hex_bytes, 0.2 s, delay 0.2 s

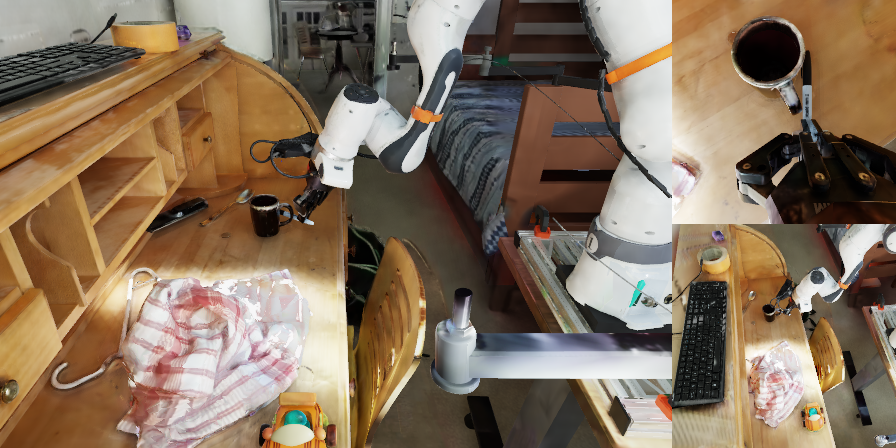R -78 487 917, -38 90 22, 55 2 84, 10. Camera 532, 0 48 87, 100 0 0

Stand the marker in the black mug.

8218007C27F97FE7FAFED
